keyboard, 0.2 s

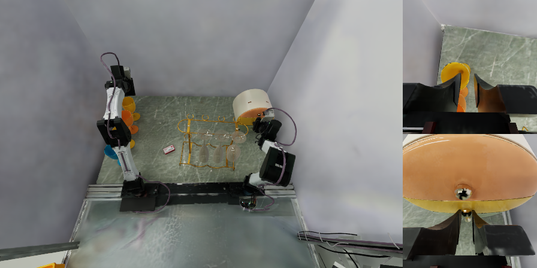R 385 819 591, -6 28 96, 100 1 7, 20. L -419 737 740, -17 68 71, 98 4 19, 27. Camera 961, 3 85 52, 100 -4 0

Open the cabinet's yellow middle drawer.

R> x15 L> d1 s1
